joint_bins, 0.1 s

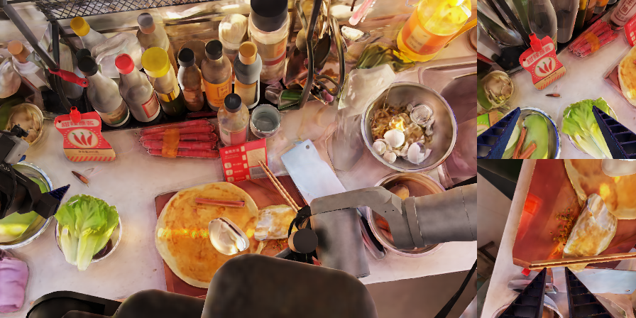R joints -97 -52 102 -136 -69 65 -113, 225 -111 101, 0 3 -100, 72 69 2, 28. L joints 45 55 50 -131 89 67 113, 242 417 199, 52 -22 -83, -38 -93 1, 103. Camera 137 27 1096, 21 4 -98, 18 -98 0

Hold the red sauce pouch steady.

129 122 135 124 139 125 114 67 128 128 128 128 128 128 128 255
